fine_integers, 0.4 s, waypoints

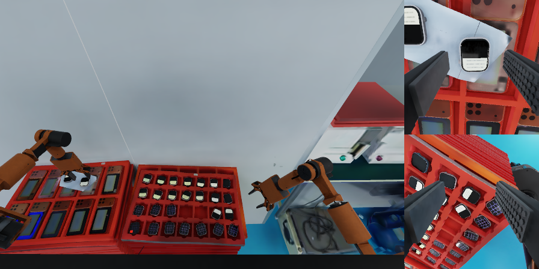R 431 -228 121, 18 25 -95, -85 -44 -28, 54. L 555 594 98, 8 5 -100, 17 -99 -4, 58. Base. Camera 55 1 926, 69 0 -72, 0 -100 0
43092,-22800,12144,-24327,14453,-348,5432,55508,59382,9771,-30816,-2580,-1349,5824,0,0,0

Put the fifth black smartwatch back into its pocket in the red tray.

43092,-22803,12148,-24323,14476,-350,5512,57704,69157,12473,-30613,-2453,-5026,6004,0,0,13
